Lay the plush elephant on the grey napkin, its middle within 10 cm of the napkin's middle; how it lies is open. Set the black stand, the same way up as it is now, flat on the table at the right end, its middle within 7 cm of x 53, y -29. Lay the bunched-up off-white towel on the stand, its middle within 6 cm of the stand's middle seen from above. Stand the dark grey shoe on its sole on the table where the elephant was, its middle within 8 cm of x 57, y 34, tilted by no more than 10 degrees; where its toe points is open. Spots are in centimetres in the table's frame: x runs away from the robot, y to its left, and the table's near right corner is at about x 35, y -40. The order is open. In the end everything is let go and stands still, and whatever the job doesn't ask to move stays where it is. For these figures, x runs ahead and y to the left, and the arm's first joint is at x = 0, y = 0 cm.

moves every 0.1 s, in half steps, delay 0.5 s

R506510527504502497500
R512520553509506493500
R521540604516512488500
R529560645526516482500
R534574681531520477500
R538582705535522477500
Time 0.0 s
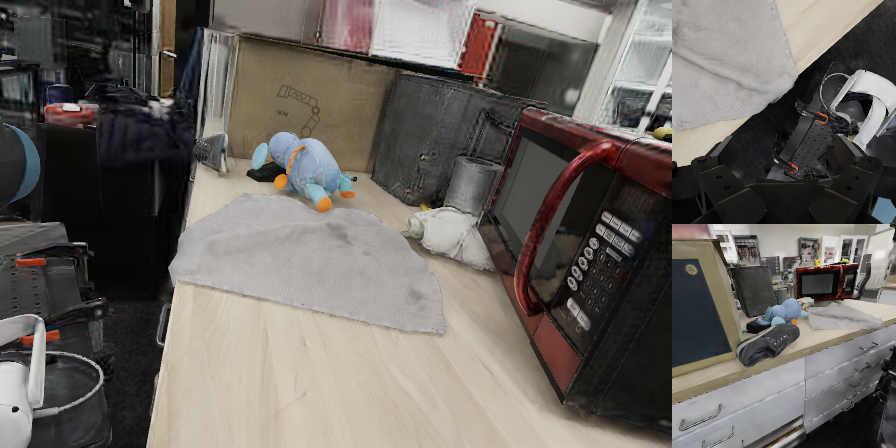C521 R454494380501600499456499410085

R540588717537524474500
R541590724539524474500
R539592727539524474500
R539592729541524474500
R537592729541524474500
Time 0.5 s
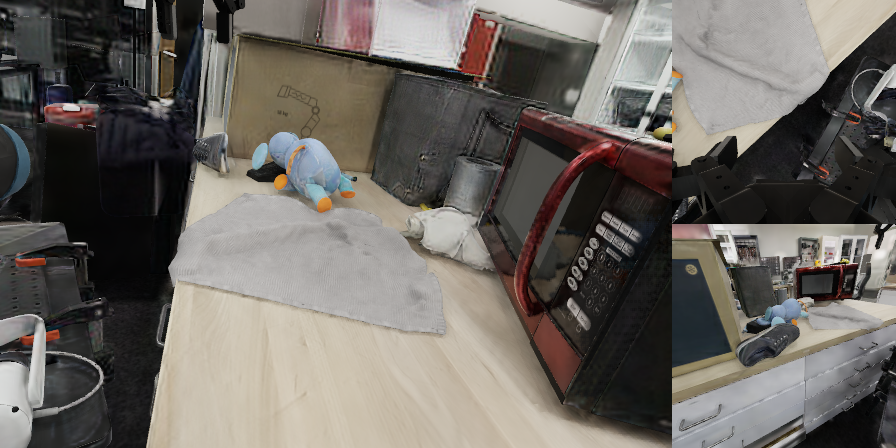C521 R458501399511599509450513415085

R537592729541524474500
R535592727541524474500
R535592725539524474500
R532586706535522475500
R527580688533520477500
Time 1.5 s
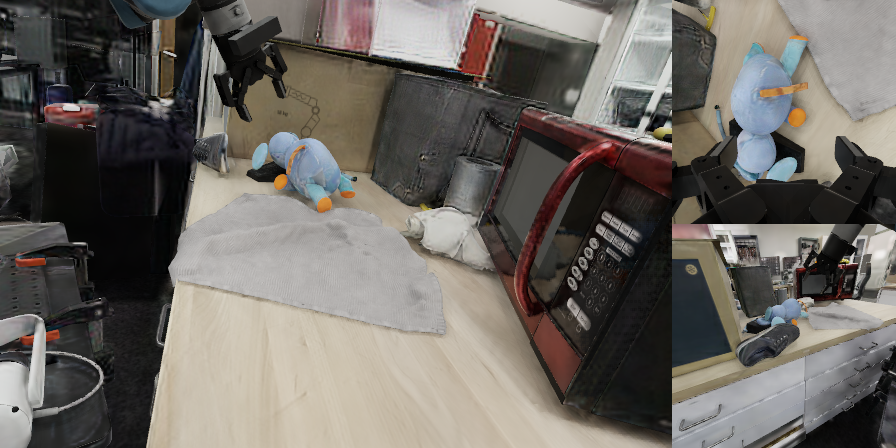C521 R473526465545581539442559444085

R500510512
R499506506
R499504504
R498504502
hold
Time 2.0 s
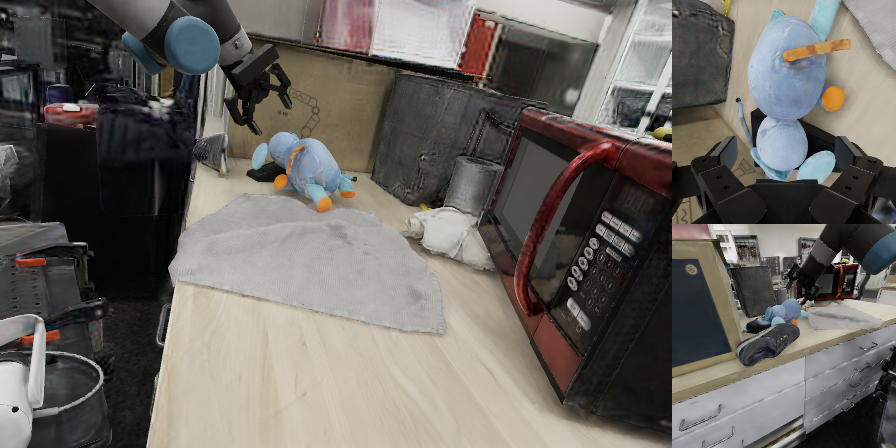C521 R475532479551574543443567452085

hold
hold
hold
R512514510
R522530525500502500500
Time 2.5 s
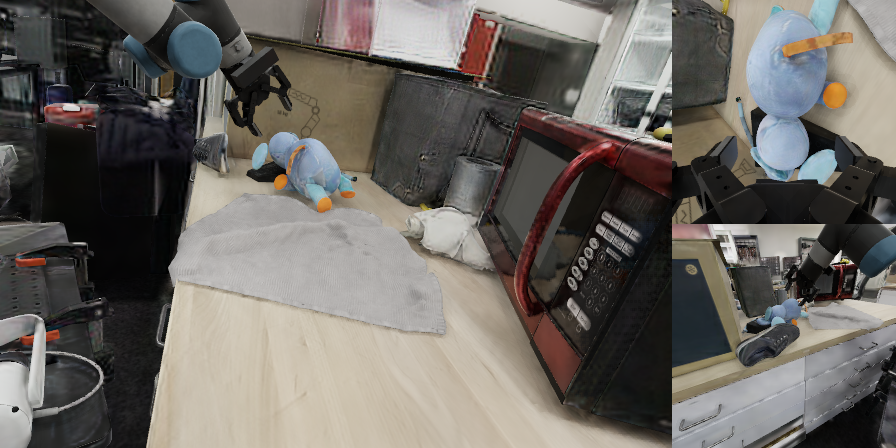C521 R475533480551575543442567453085

R541554543500504500500
R555574559500506500500
R562586564
R566590563
R558582554
R553572545
R541560534
R534548527
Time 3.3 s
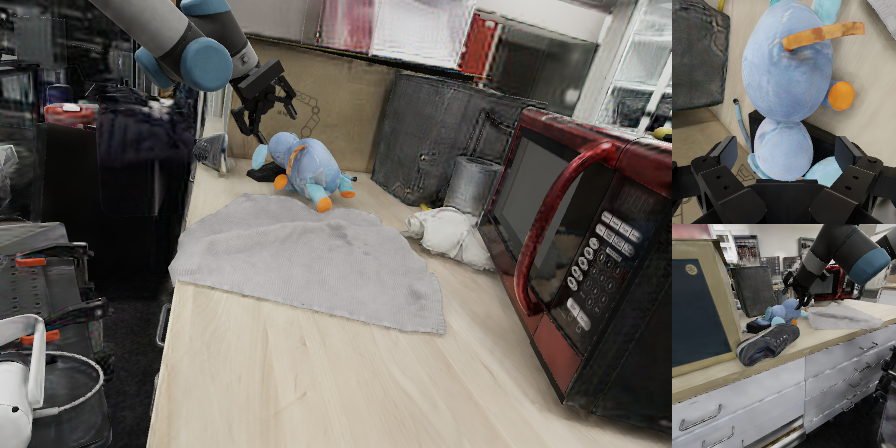C521 R480540485552575542442567453085

R525534519500500498460
R516520512500500498460
R509512507500500500460
R505504503
R502502502500500500460
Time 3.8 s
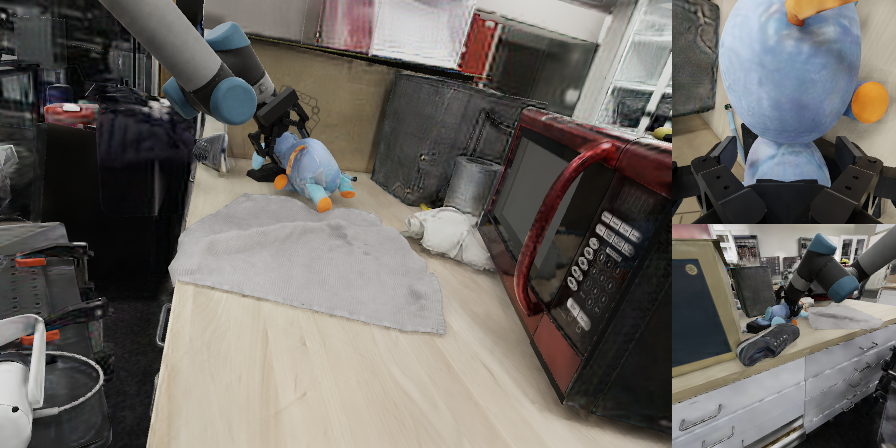C521 R488551492552575541441566454085

R502500502500500500460
R500502500500500500460
R500502500500500500460
R500502500500500500460
R500502500500500500460
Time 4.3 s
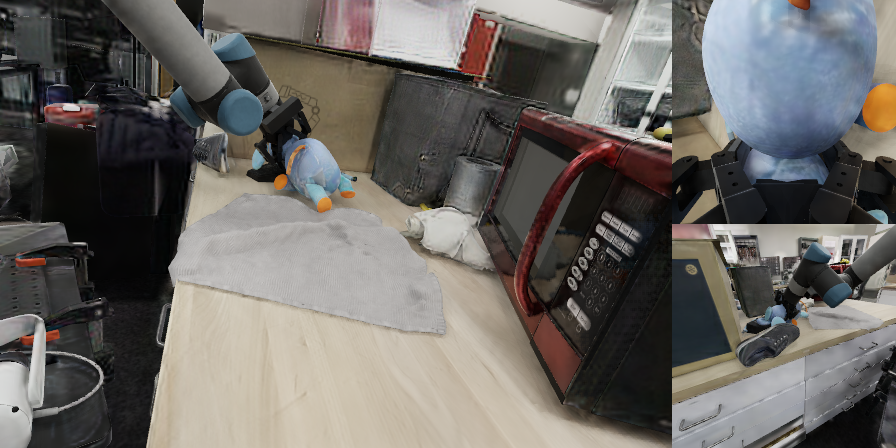C521 R490553494553574541441567454058

hold
hold
hold
hold
hold
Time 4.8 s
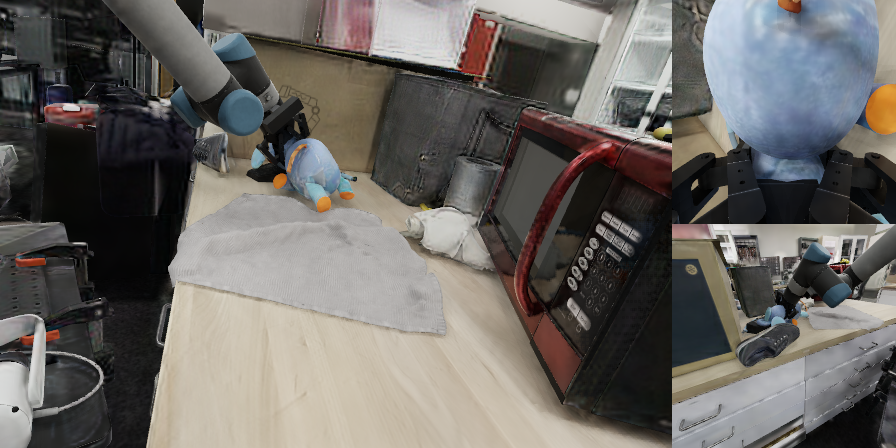C521 R490553494553574541442567454046

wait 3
R500474498
R498446498
R498408498
R500376500
R500378500
R500388500
R500418500
R500444500
R500462500
R500474500
R500482498
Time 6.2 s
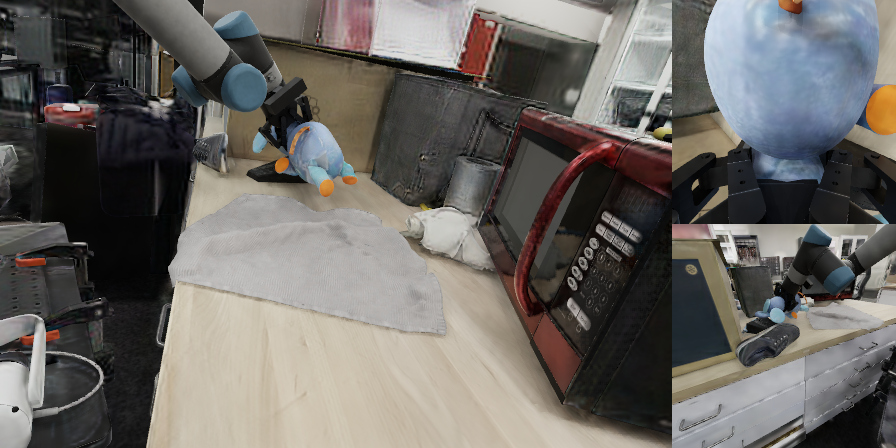C521 R490541494552575541441566454046

R500490498
hold
hold
R500506500
R500506500
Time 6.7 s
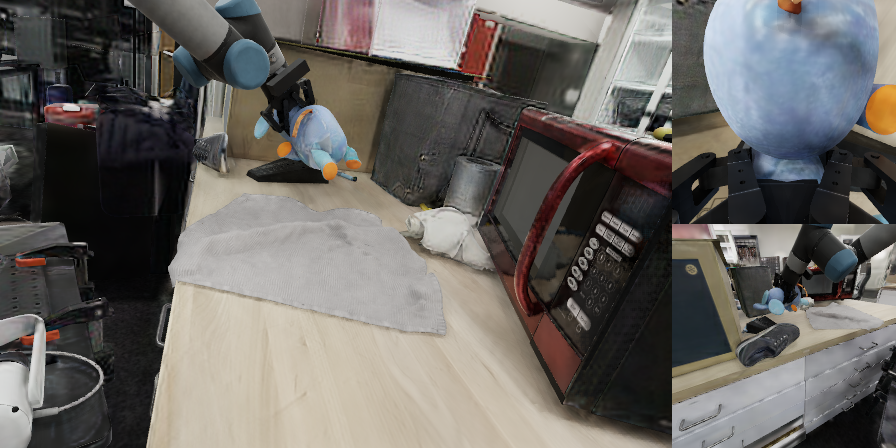C521 R490534494552575541441566454046

R500508500
R500508500
R500508500
R500508500
R500508500
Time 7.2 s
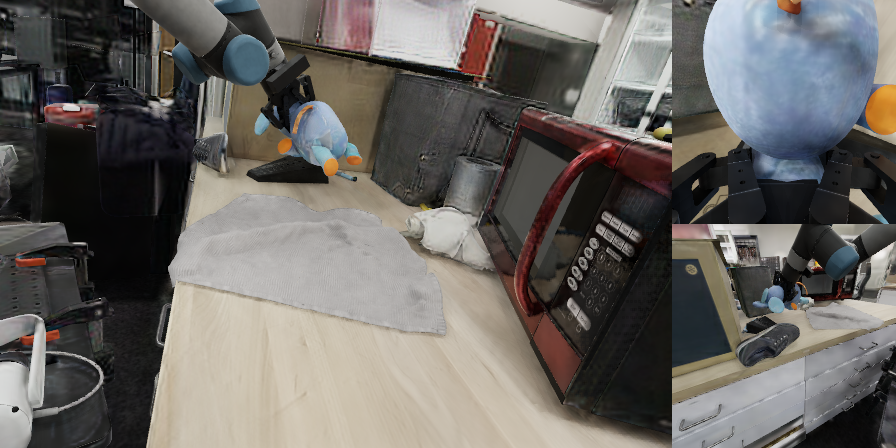C521 R490533494553574541442567454046

R500506500
hold
hold
hold
hold
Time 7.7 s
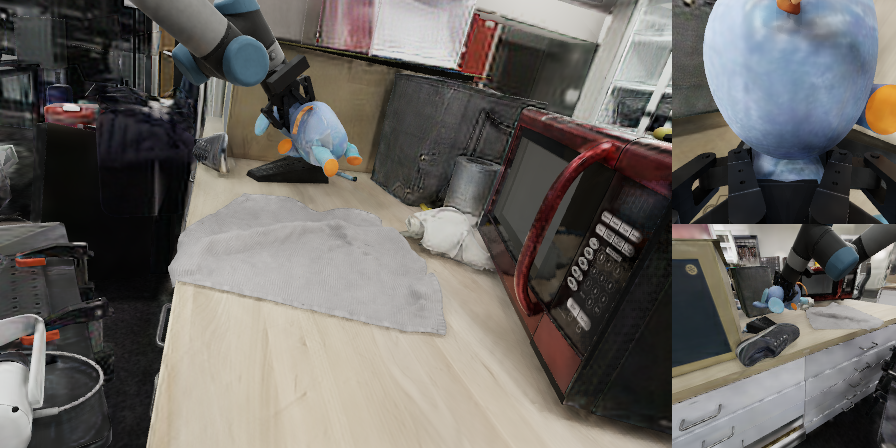C521 R490533494553574541442567454046

hold
R504498473
R509498448500496500490
R518496398500494500490
R526494357500490500490
R530492320500488500490
R533492297502486498490
R535492285502484498490
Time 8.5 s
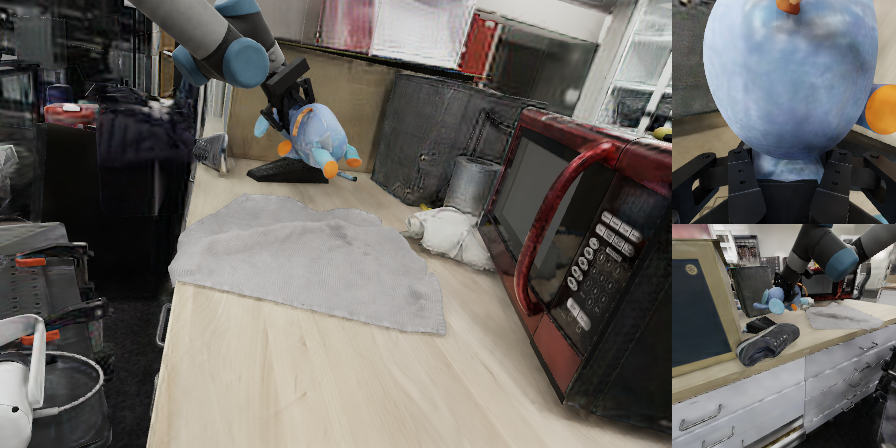C521 R490534493552575541441567454045

R537492278502484498490
R536492274502484498490
R536492274500484498490
R535494279500486498490
R533498283500486498490
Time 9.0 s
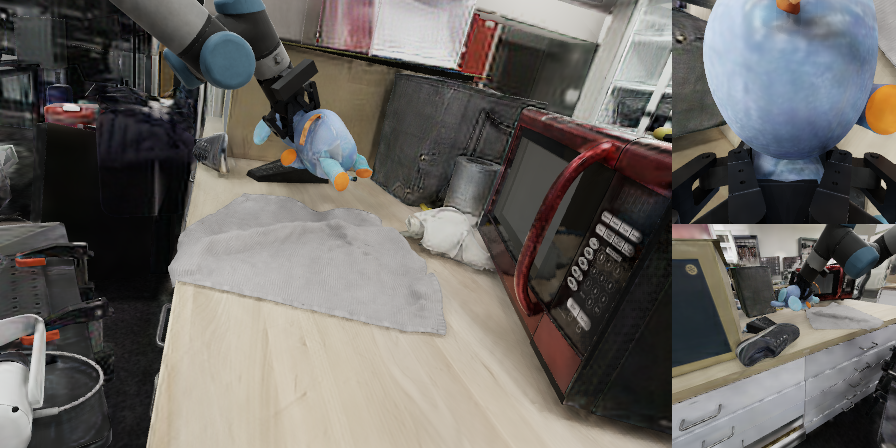C521 R495534469549575544444566450045

R529514310502488500490
R524530335502488500490
R517554382502492500490
R511576422
R506578455
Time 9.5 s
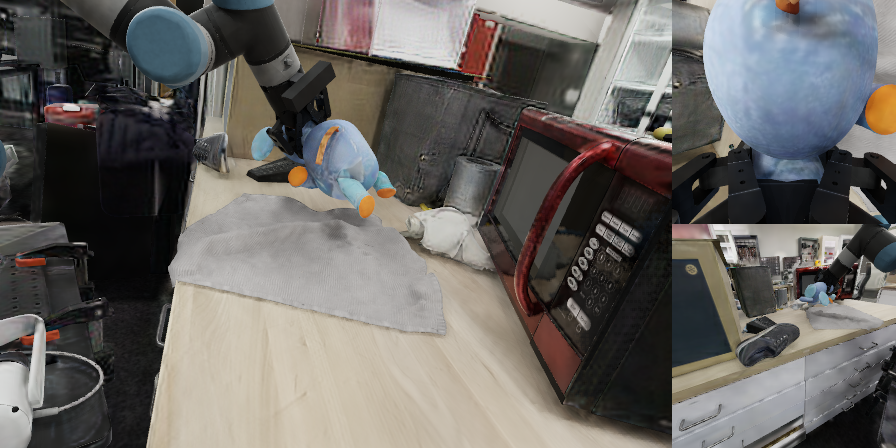C521 R501534435546575548448566446046

R502574475
R500562488
R501554494
R499536496500500500540
R500524498500500500540
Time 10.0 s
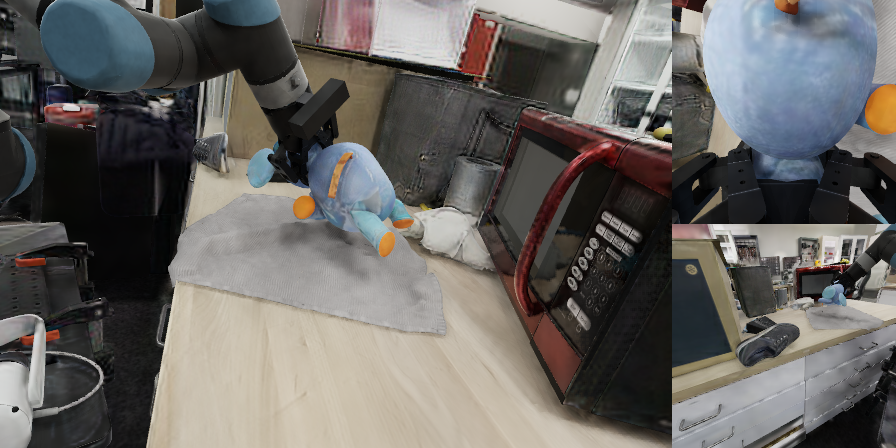C521 R504542415543575550451567444046

R500512498500500500540
R500506500500500498540
R500502500500500498540
R502502500500500500526
R500500500500500500512
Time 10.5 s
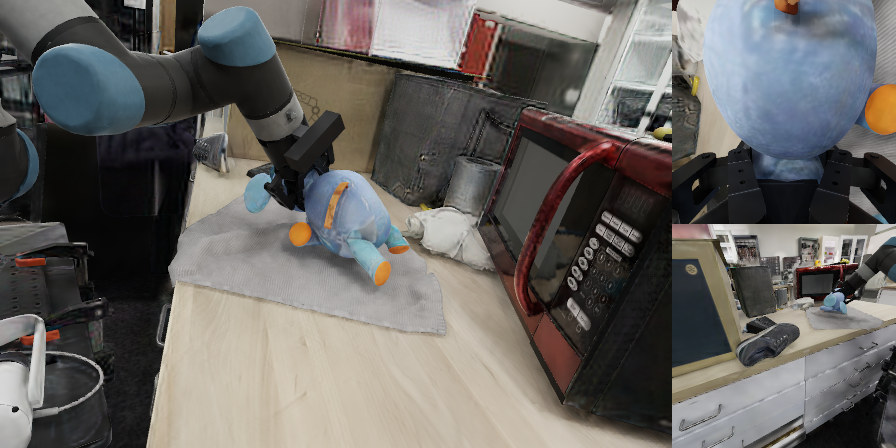C521 R504550414543575551451567444046

hold
hold
hold
hold
hold
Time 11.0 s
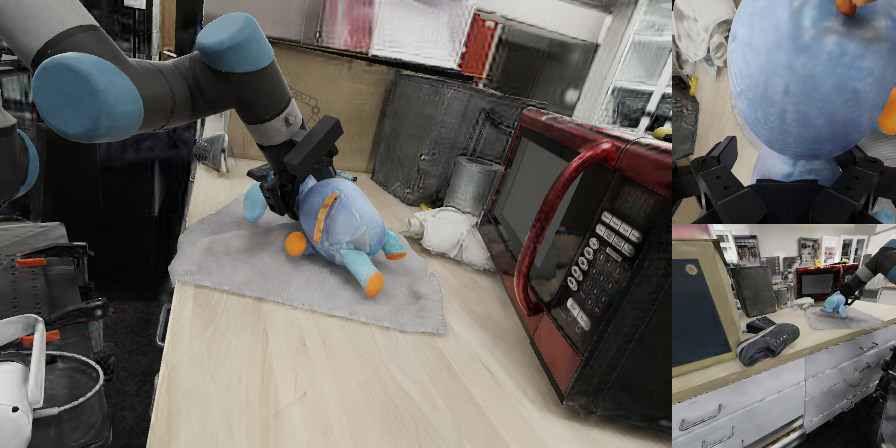C521 R504551414544574551451567444085

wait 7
R490480487
R480460473
R464430473496494499500
R452404479492486499500
R448384520482470501500
R448370560474454500500
R447374609465438499500
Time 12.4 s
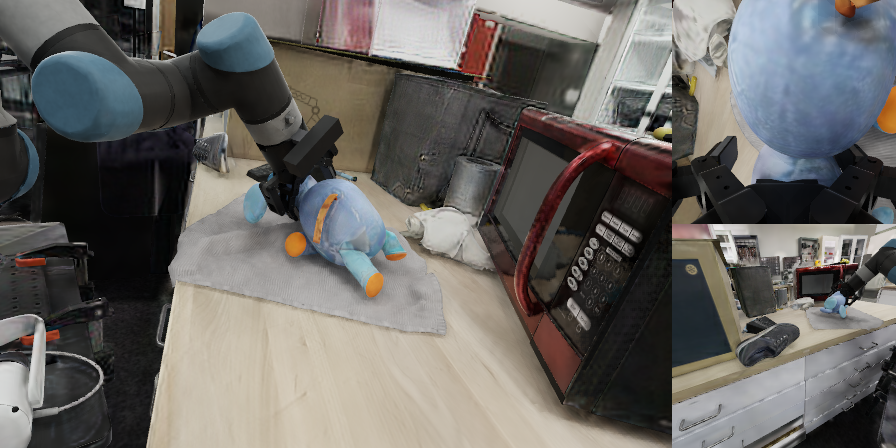C521 R503550413543574551451567444085

R446384645460426500500
R445418676455420498500
R443448694453418499500
R443482706453418499500
R442506713451418499500
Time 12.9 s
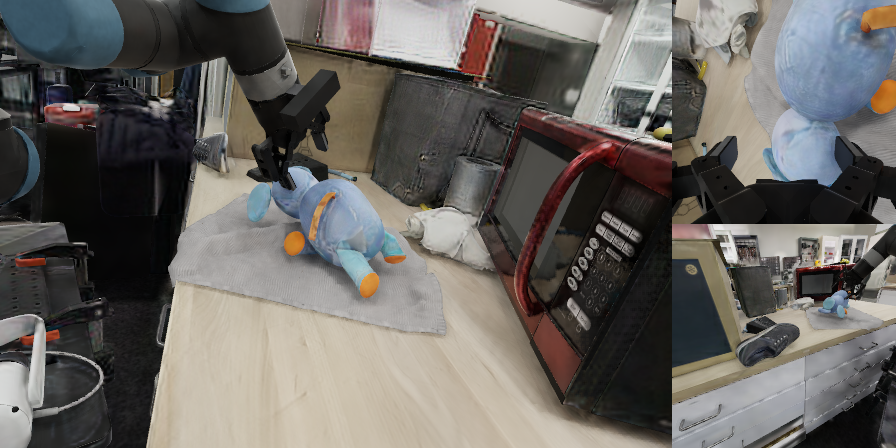C521 R497534415537578550460562432085

R443522717451418499500
R443530717451418499500
R443540717454418501500
R442546715454418501500
R441560709454420501500
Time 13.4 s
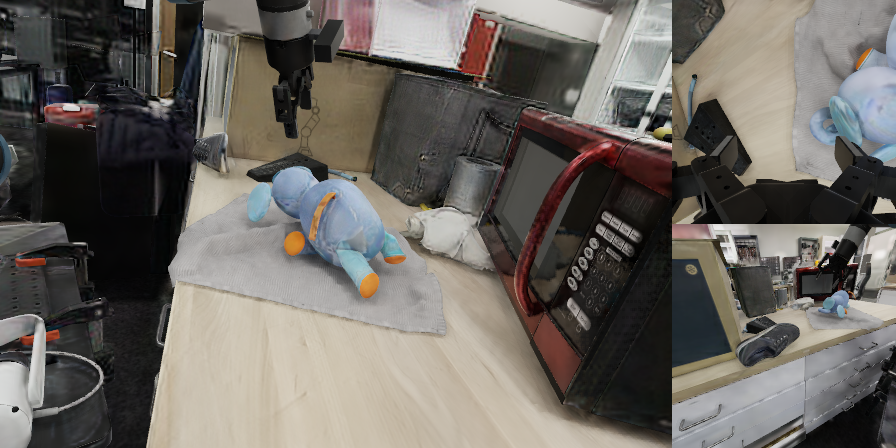C521 R489524442518589542494543410085

R439572703454420501500
R443578680458426500500
R446582659462434500500
R455572624469448498500
R465562594476460499500
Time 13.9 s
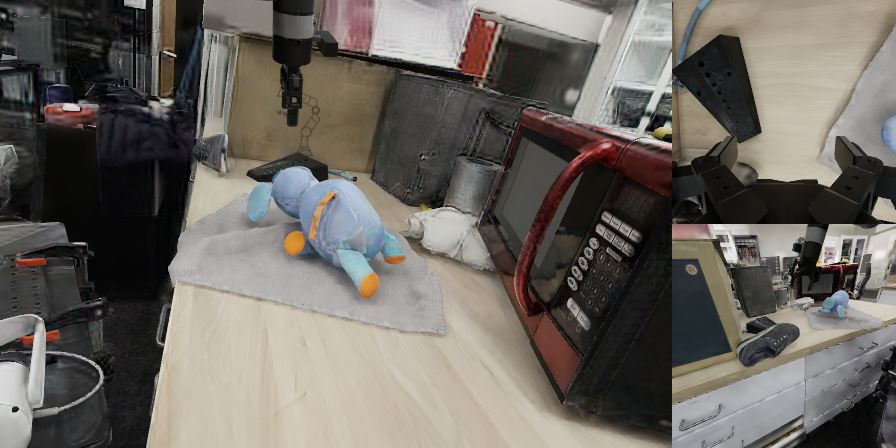C521 R481528474505597523534520408085

R477544562484474500500
R485530537490484501500
R491520522494490501500
R494514511496496501500
R495512507
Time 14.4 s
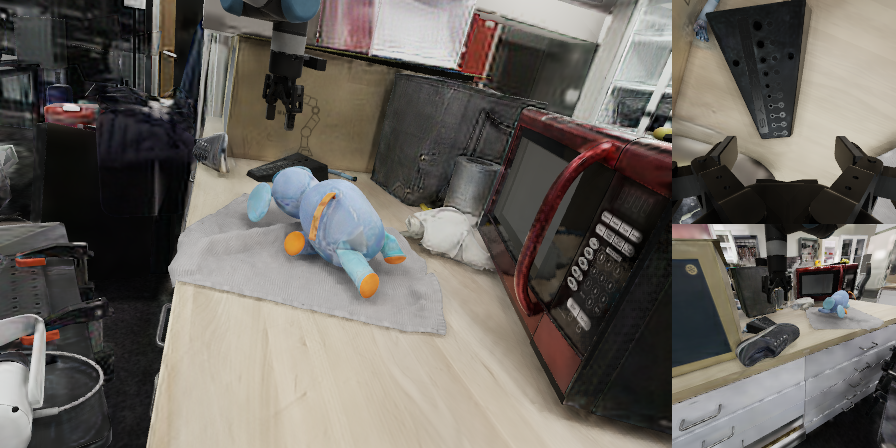C521 R474538498501600504563503423085

R497510505
R498510502
R498508500
R500504500
hold
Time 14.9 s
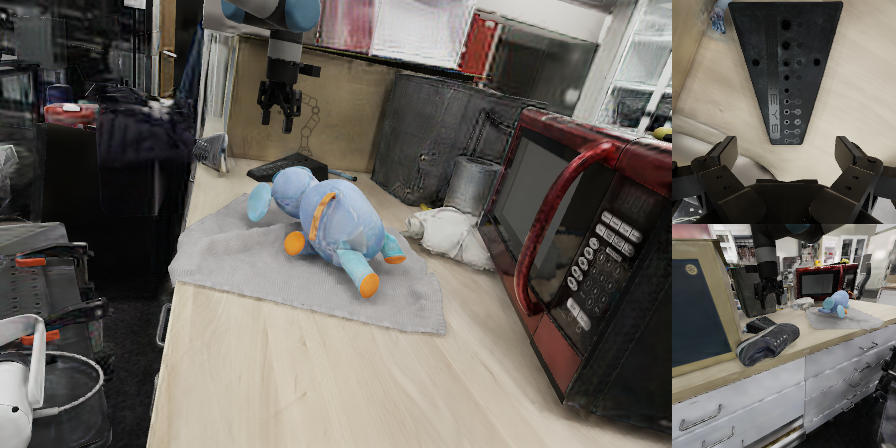C521 R472540502500600501568500427085

hold
hold
hold
R495522493
R490548485
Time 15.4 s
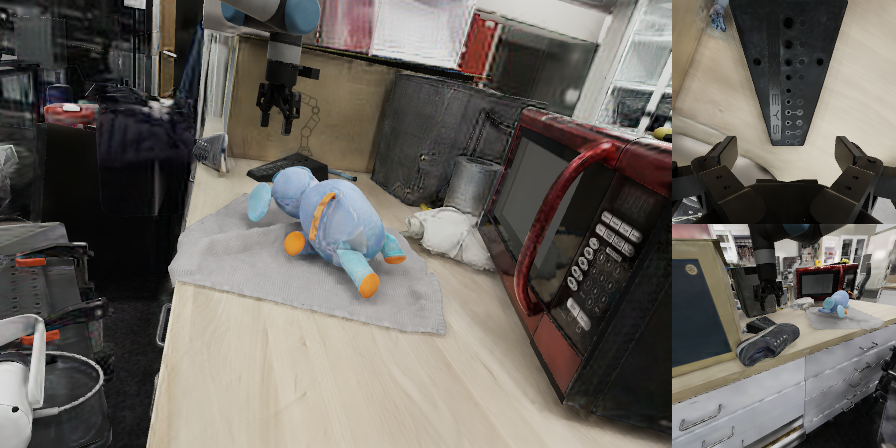C521 R472542503500600500568500427085

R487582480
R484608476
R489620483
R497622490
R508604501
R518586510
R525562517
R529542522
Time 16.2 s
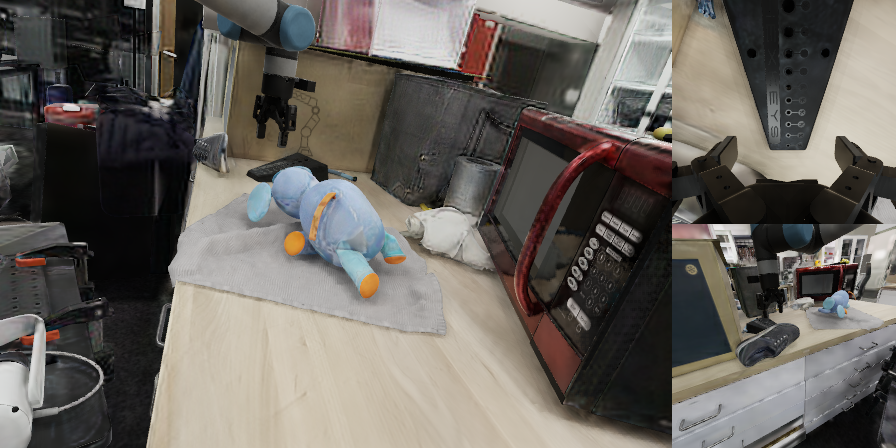C521 R470552501500600500568500427085

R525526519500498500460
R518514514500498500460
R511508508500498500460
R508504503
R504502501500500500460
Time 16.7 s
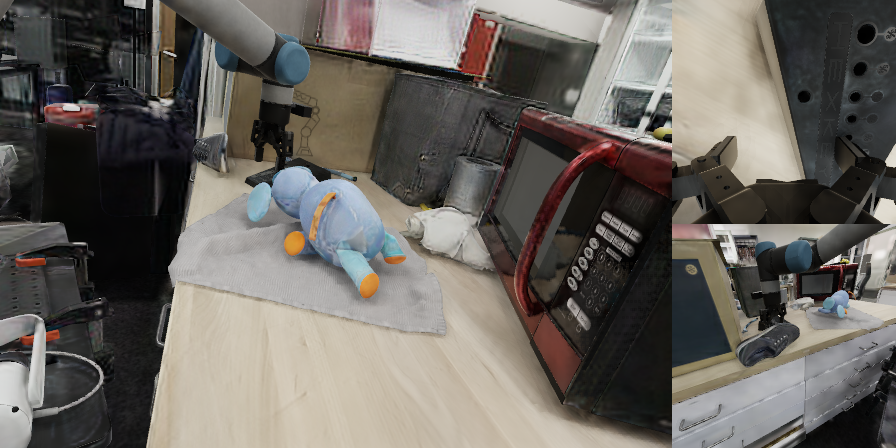C521 R472566502500600500568500427085

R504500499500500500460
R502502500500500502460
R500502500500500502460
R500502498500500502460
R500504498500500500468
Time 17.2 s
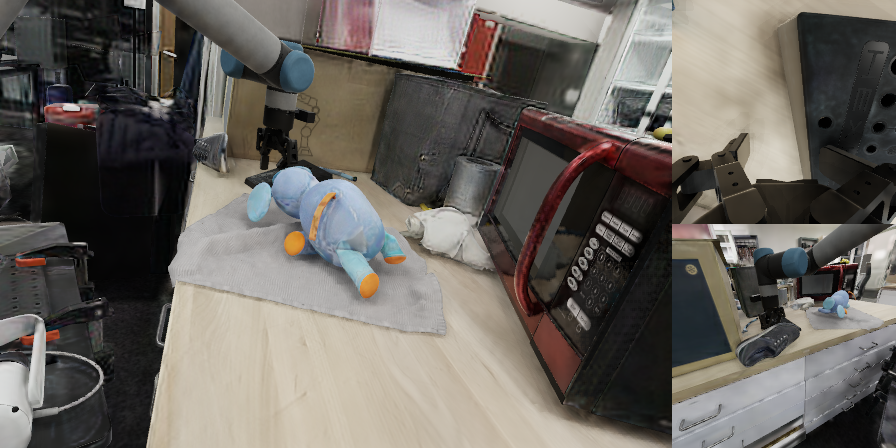C521 R474567504501600500569499427050

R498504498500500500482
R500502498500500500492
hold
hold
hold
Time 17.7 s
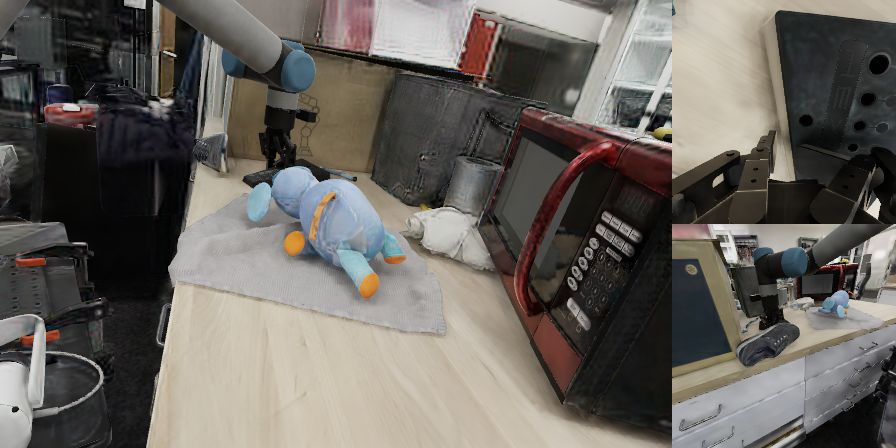C521 R474567504500600500569500427008

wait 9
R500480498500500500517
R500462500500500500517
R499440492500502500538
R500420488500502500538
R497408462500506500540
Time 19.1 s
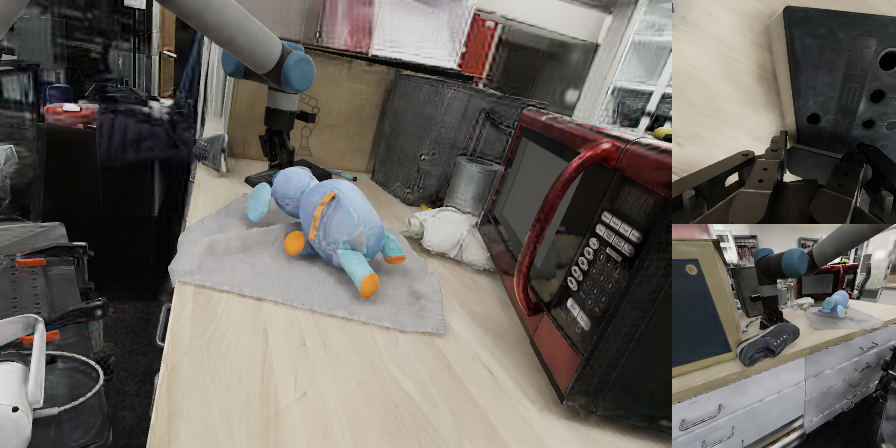C521 R474567504500600500569500427000

R493402436502510498540
R489416409502512498540
R484434389502514498540
R485454395502514498540
R487468409502512498534
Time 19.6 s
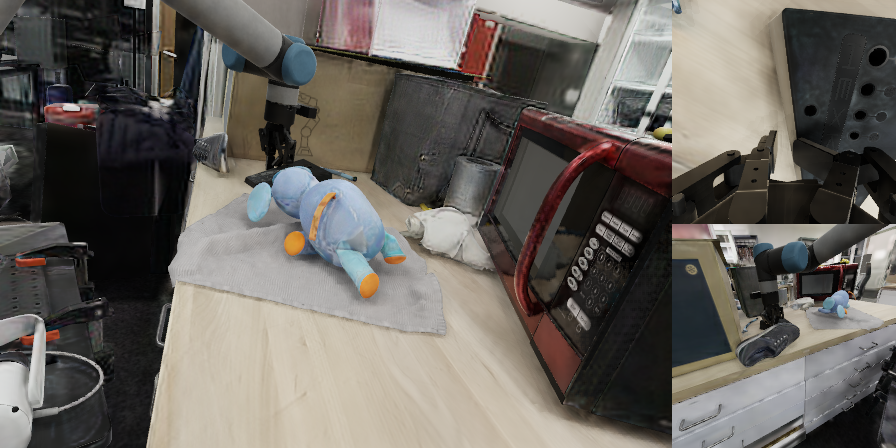C521 R474562502499600499568500427024

R491478437502508498525
R495484462502506498515
R497486480500502500506
R499488490
R499490496
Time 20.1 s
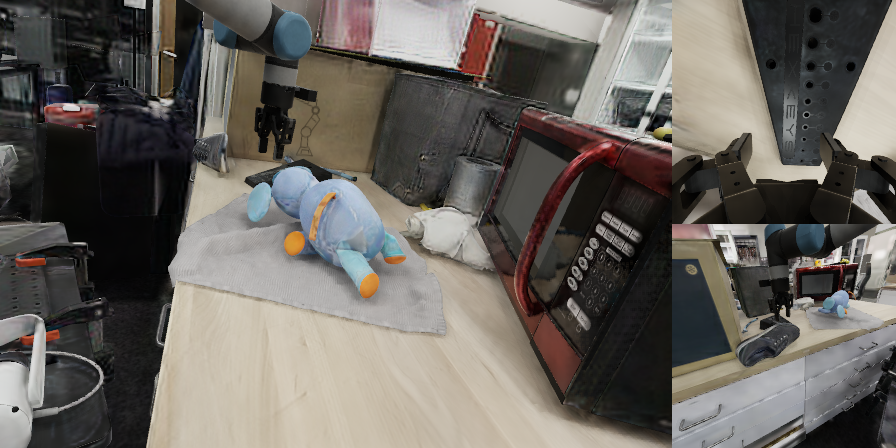C521 R472553488500600500564500423070

R500490498
R500490500
R502492502
R502494502
R502496502
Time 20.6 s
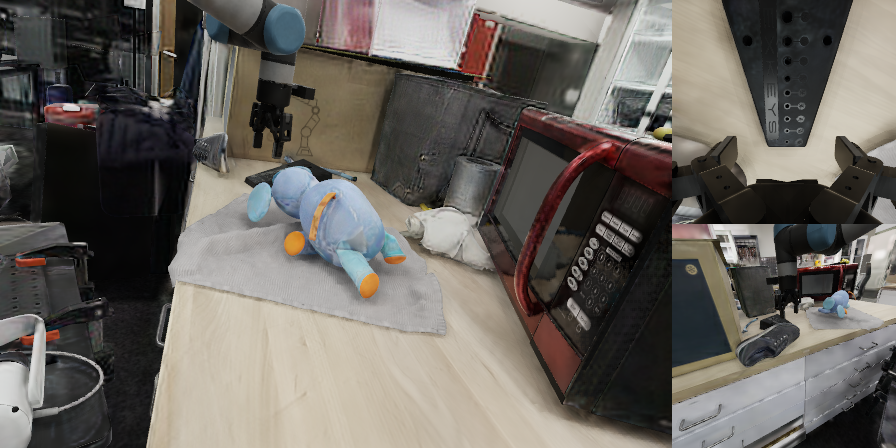C521 R471552484499600499562500422085

hold
hold
hold
hold
hold
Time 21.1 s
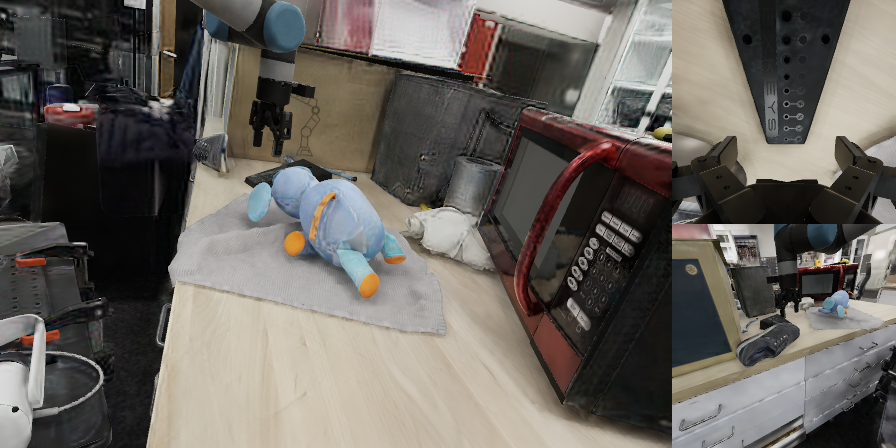C521 R471551483499600500562500422085

R500526502
R502552502
R507580503
R509606505
R514602510
R518590516
R523568519
R527550522
R523534517500500500460
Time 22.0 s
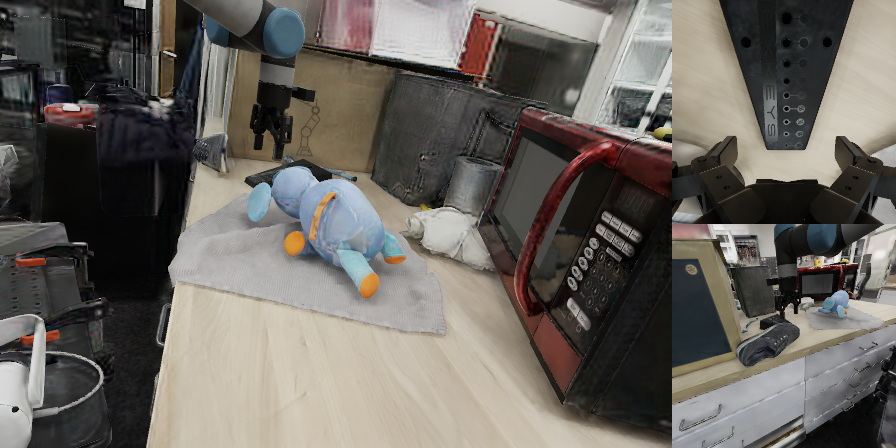C521 R472556484500600500562500422085

R516522512500500500460
R509514507500500500460
R505512503
R502510502498500500460
R500510500498500502460
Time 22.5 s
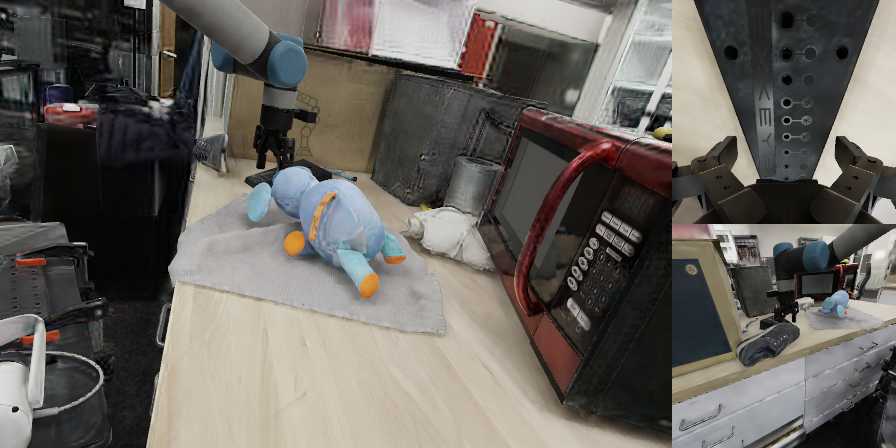C521 R475566487500600500562500422085

R500510500498500502460
R498512500
R498512500
R498512500
R498510498
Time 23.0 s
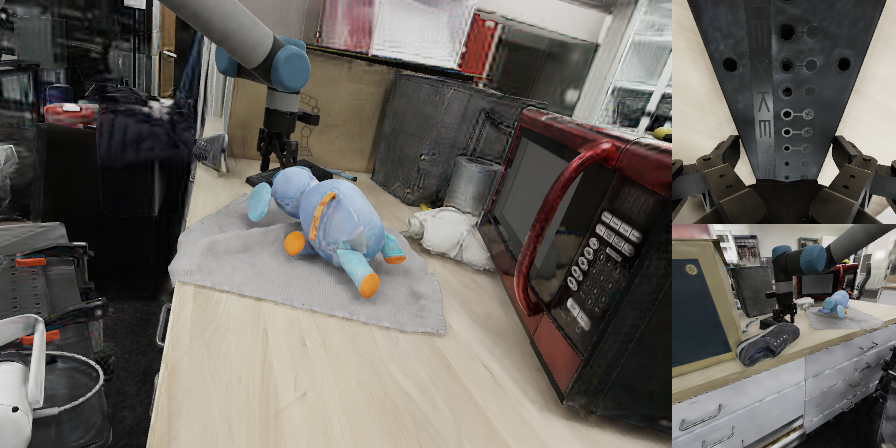C521 R477566488501600500562500422080

R498510498
R496510499
R496510499
R496510499
R496510499
R496510499
R496510499
R496510499
R501490494
R506470489
R514434482
R519400477
R523374474
R526360472
R523376474
R519394479
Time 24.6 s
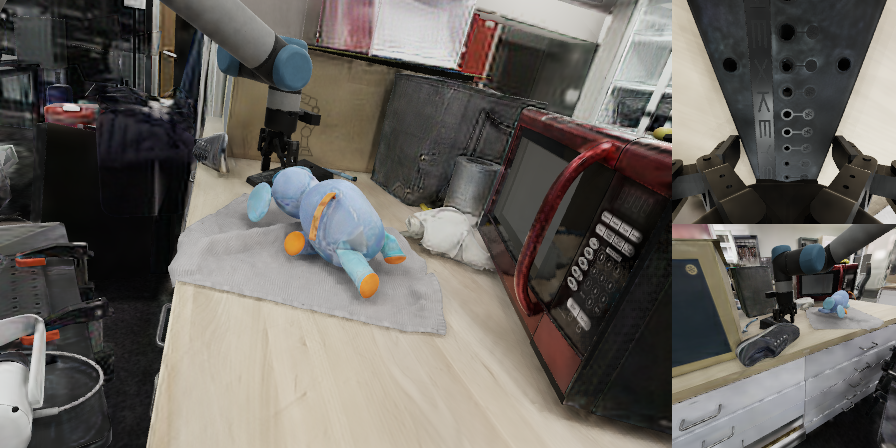C521 R477565487500600500562500422080

R512426486
R507452491
R503472495
R502482498
R500488500
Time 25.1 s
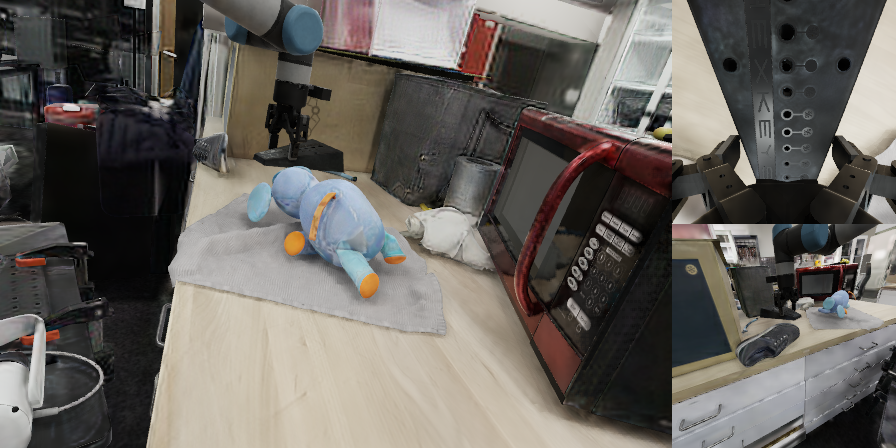C521 R481547483499600499562500422080

R500490500
R500492500
R500496500
hold
hold
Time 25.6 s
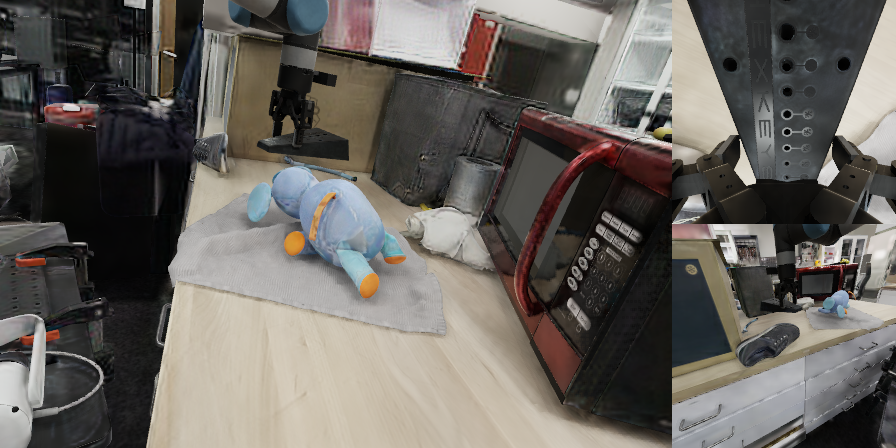C521 R482542482499600499562500422079

hold
hold
hold
R502478486
R504454471500502500490
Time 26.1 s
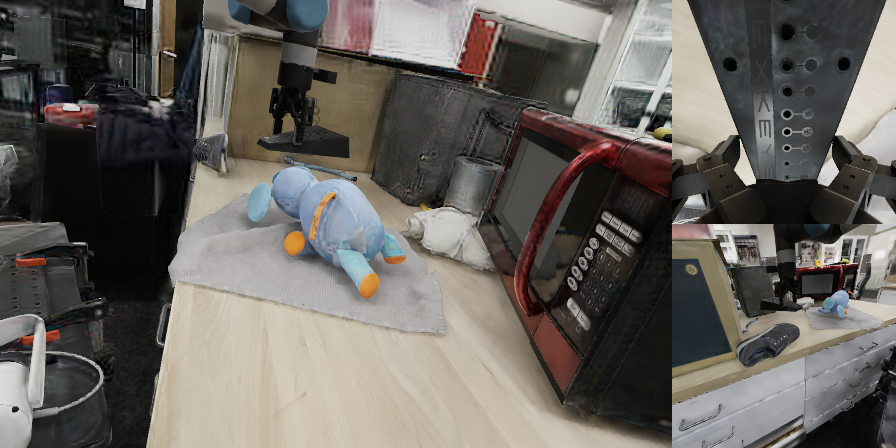C521 R482541482500600500562500422079

R509416436500506500490
R514384405500510500490
R523382363500514500490
R530388330500514500490
R534418303500516500490
R537448284500514500490
R538474274500514500490
R537490270500514500490
R537498268500514500490
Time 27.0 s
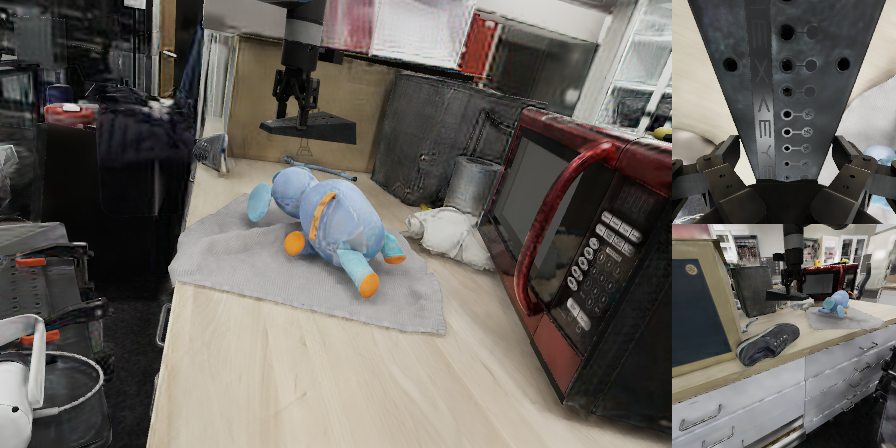C521 R484527469500600500559500419079

R539502266500516500490
R539502266500516500490
R539504266500516502490
R539504266500514502490
R539504266498514502490
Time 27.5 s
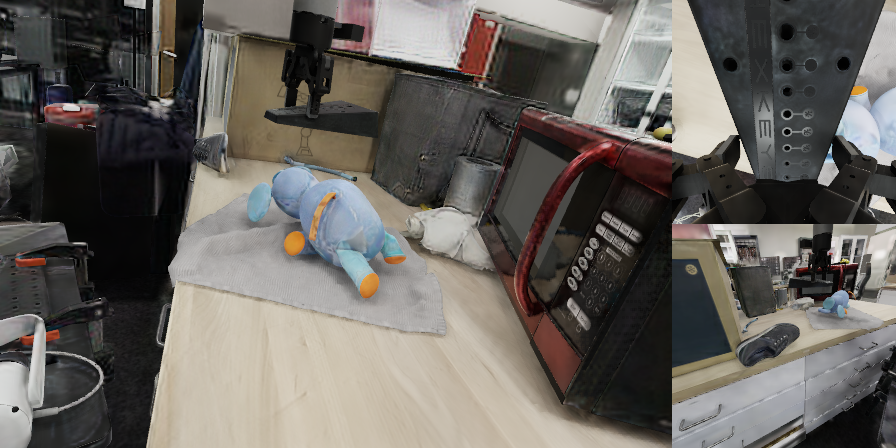C521 R491520436501600500553500415079

R539504266498514502490
R539504266498514502490
R538506264500514502490
R538508264500514502490
R537520266500516500490
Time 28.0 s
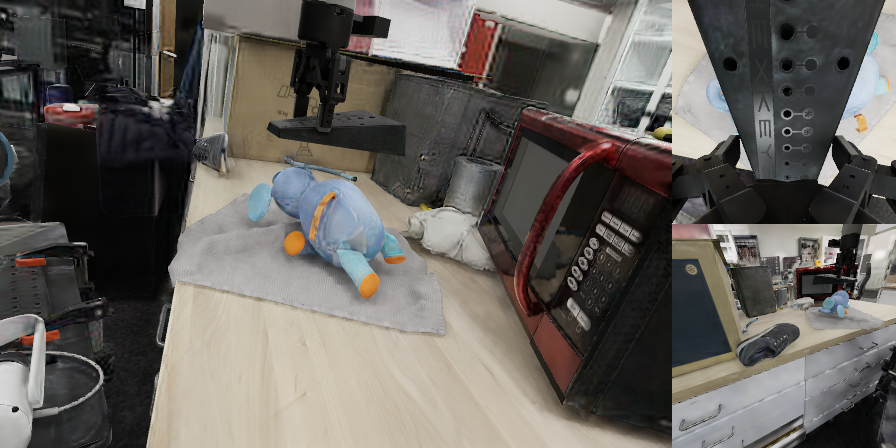C521 R497520401501600500546500411079

R537532268500516500490
R537564278500516500490
R534594291500516502490
R526634320500516502490
R520668346500516502490
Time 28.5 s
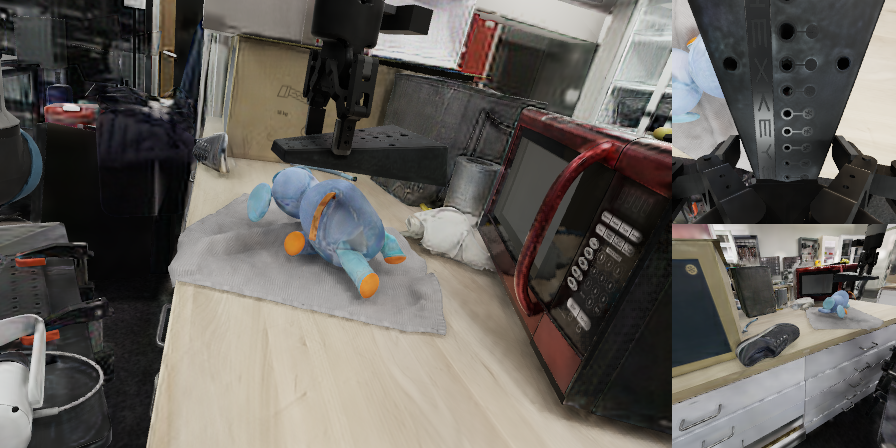C521 R504520366500600500539500408079

R513680379500514502490
R507684406500512502490
R503668437500508502490
R500652460
R497620478
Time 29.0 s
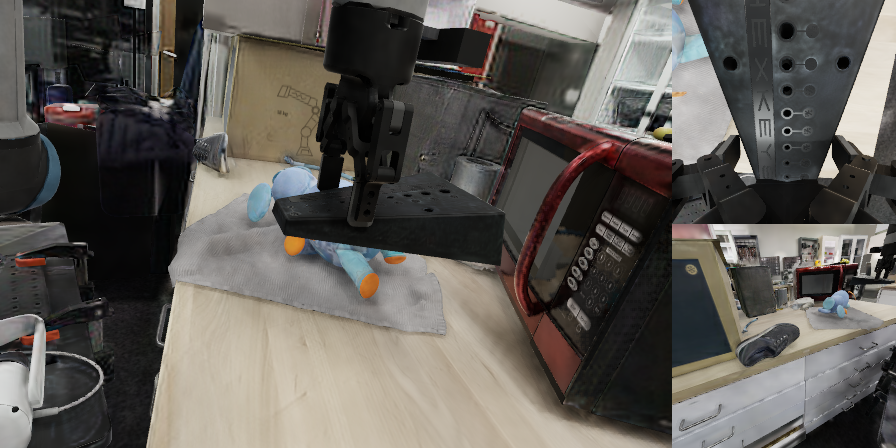C521 R509532334501600500531499405079

R496594488
R495572497
R496558499
R496542501502500502514
R496530501502500502506
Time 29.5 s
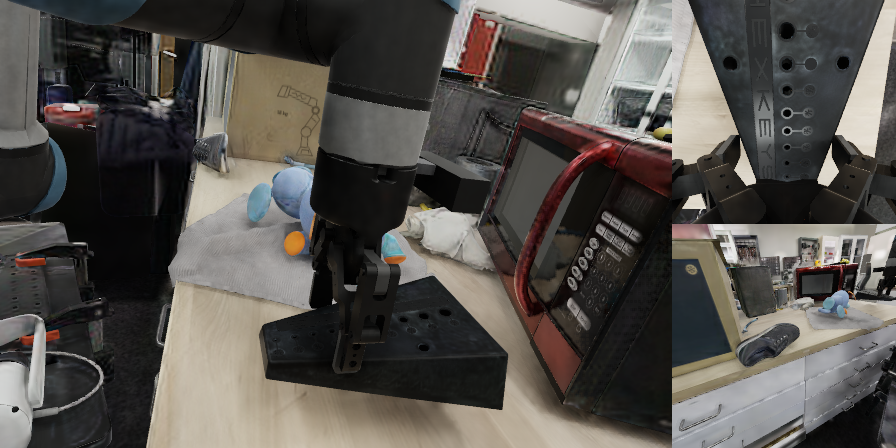C521 R511556323501600499526499403079

R496522501502500502506
R496516501500500502506
R496514501500500502506
R496510503
R498508502
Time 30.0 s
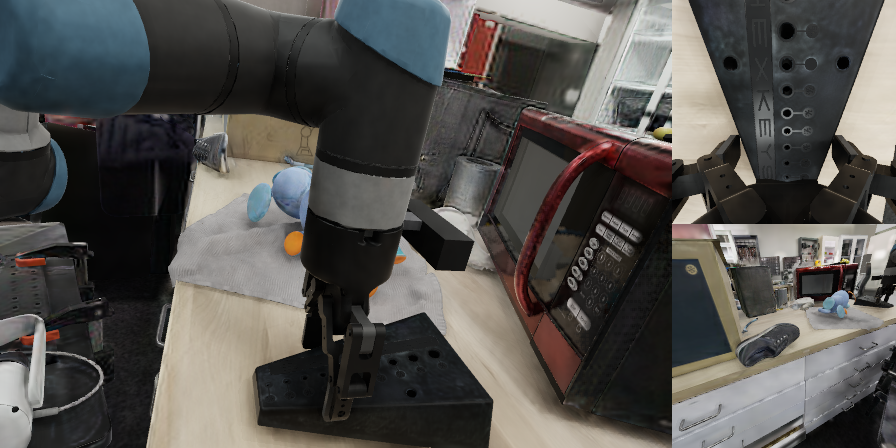C521 R510564322501600500526499403079

R498504502
hold
hold
hold
hold
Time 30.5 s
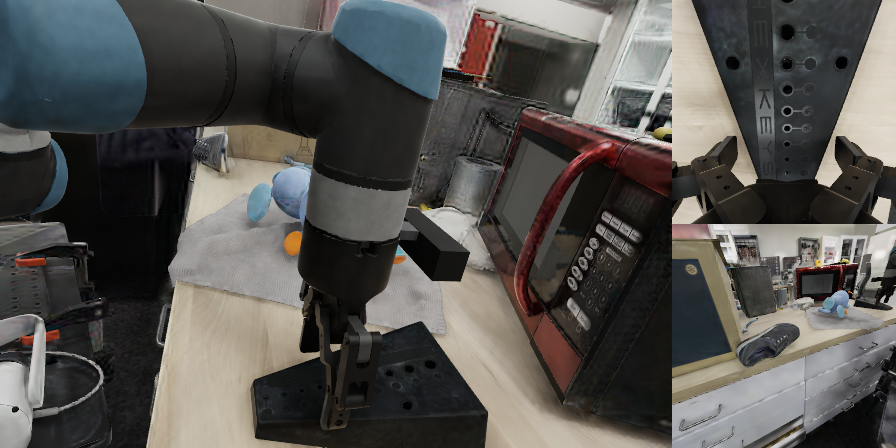C521 R510566322501600500526500403085

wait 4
R502470500
R504442499
R514390512500498500500
R522348523502496498500
R537324557503488495493
R549314588503482493493
R561316616505476491487
R570320637504474489487
